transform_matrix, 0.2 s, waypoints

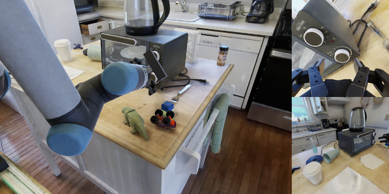R 535 -233 104, 87 25 -42, -16 -68 -72, 60. Camera 2 -557 419, 70 45 -55, 53 -85 -2
matrix: 0.463 -0.158 0.872 0.535 -0.694 -0.676 0.246 -0.233 0.551 -0.720 -0.423 0.104; gripper: 0.060

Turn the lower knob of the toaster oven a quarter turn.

matrix: 0.463 -0.156 0.873 0.532 -0.694 -0.677 0.247 -0.232 0.552 -0.720 -0.421 0.107
